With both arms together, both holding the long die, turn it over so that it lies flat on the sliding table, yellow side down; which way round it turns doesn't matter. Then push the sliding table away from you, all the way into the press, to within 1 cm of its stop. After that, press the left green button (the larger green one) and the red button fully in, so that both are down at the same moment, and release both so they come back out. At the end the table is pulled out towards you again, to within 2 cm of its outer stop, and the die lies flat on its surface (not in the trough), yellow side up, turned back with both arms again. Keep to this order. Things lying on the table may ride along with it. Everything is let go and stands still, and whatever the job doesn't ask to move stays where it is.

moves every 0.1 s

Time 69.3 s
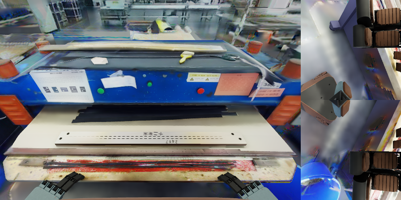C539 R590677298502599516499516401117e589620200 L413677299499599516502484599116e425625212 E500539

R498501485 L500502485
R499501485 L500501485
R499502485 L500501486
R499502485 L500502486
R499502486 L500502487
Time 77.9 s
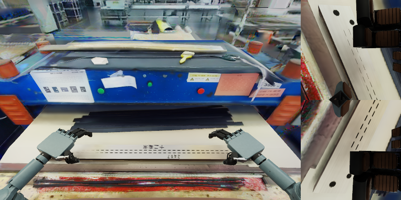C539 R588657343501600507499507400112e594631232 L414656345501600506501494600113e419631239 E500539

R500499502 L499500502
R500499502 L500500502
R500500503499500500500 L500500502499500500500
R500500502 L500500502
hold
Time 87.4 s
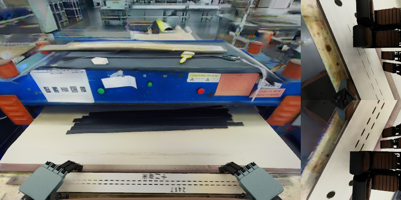C539 R588667310501600507499507400080e590622203 L414666312500600507501493600079e426626214 E500539

R500500500500500500475 L500500500500500500476
R500500500500500500480 L500500500500500500480
R500500500500500501481 L500500500500500500481
R500500500500500500481 L500500500500500500481
R500500500500500500481
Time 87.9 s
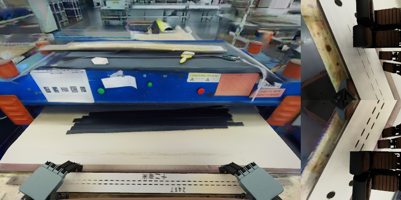C539 R588667310501600507499507400078e590622203 L414666312500600507501493600078e426626214 E500539

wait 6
R500494500 L500494500
R500488500499500500490 L500488500
R500487500 L500487500
R500493500 L500493500
hold
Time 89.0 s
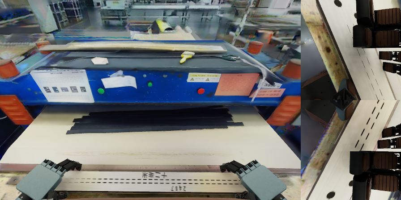C539 R588663309501600506499506400078e590622201 L414662311499600507502493600078e426626212 E500539

hold
hold
R500500495 L500500494
R500500489 L500499488
R500500486 L500499486499500500490
R500499487 L500500487
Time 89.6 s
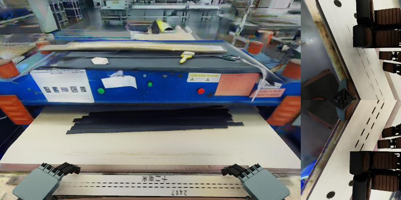C539 R588662305501600506499506400078e589620198 L414662307499600506502494600078e426624209 E500539

R500499487 L500500487
R500500487 L500500486
R500500487 L500499486
R500500488 L500499487
R500504491 L500505489
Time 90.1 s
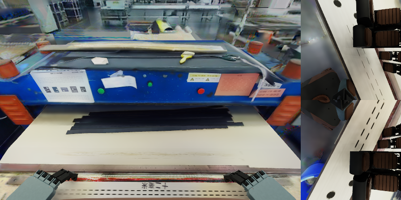C539 R588663299501600506499506400078e588617194 L414662300499600506502494600078e427622205 E500539

R500510492 L500511491
R500512492 L500512492
R501510494 L500510493499499499490
R500507497 L500507497
R500506499 L500506500
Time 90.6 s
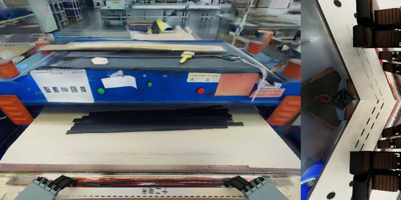C539 R588667296500600506499506400078e587616194 L414667297500600505501495600078e428621204 E500539

R500503500 L500507499502500500540
L500508497504500500540
L500506497510500502532
L500502499516500503516
L501501501517499503507
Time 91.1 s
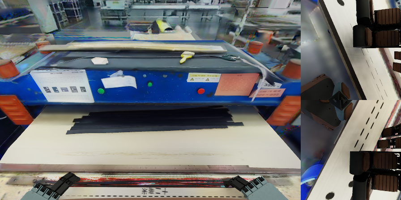C539 R588667296500600507500507400078e587616194 L413669296495597525501475597118e427623207 E500539

L501502502517498503500
L501502503517498503500
L501503503516499503500
L501503504517499503489
L500503505516498503489
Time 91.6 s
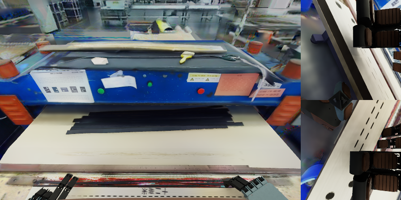C539 R588667296500600507500507400078e587616194 L414670298487583555501445583112e421628215 E500539

L500504505514498501472
L501502505514500499476
R500504499502500499540 L500501504507501499474
R500508497504500499540 L500500503501501499479
R500505498510501499536 L500499500500500500495
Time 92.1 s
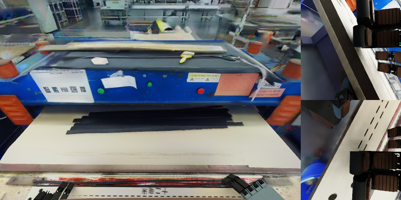C539 R588669295503599512500512401108e586617195 L414670300487573567501433574062e413631224 E500539

R500501500516501497516
R500501501517502497507
R500501502517502497500
R500502503517502497500
R500502504516502497500
